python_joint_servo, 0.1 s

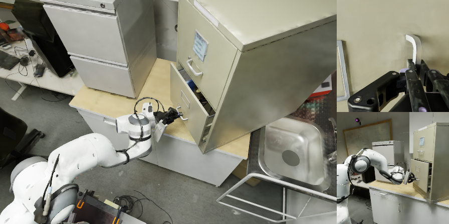R joints -24 14 6 -110 -117 153 36, 714 -279 219, 69 -64 -34, -25 23 -94, 12. Camera 168 -448 1099, 51 22 -83, 39 -92 -1
arm.servo_j([-0.428, 0.240, 0.106, -1.916, -2.043, 2.675, 0.626])
arm.gripper.move(0.012)

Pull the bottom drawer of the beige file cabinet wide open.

arm.servo_j([-0.385, 0.047, 0.134, -2.170, -2.037, 2.606, 0.687])
arm.gripper.move(0.000)
